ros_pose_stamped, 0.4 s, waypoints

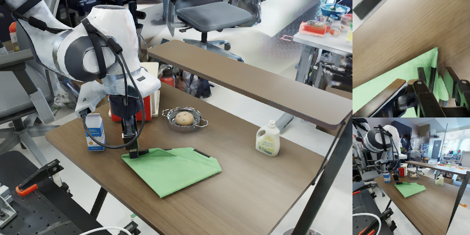R 513 66 32, -2 -12 -99, 59 80 -11, 30. Camera 132 -454 568, 59 58 -57, 70 -72 0
pose: {position: {x: 0.5135, y: 0.0664, z: 0.0318}, orientation: {x: 0.311, y: 0.949, z: -0.059, w: 0.007}}
gripper: {position: 0.0300}

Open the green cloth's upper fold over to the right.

pose: {position: {x: 0.5319, y: 0.0503, z: 0.0342}, orientation: {x: 0.348, y: 0.934, z: -0.047, w: 0.067}}
gripper: {position: 0.0298}
